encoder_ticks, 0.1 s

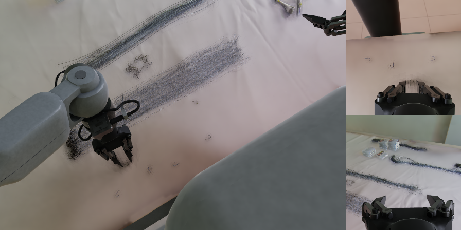R joints 84 -74 -85 117 3 -30 -79, 299 -454 226, 76 29 -58, 37 -93 1, 89. L joints -3 -62 77 -90 9 -32 73, 239 81 11, -50 4 -87, 9 100 -1, 24. Camera 116 17 1091, 15 -9 -98, -52 -85 0
3001,1205,1081,3382,2087,1702,1153,89,2019,1343,2925,1026,2154,1679,2884,24

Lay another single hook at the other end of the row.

3001,1205,1081,3382,2087,1702,1153,89,2019,1343,2925,1027,2154,1677,2884,26
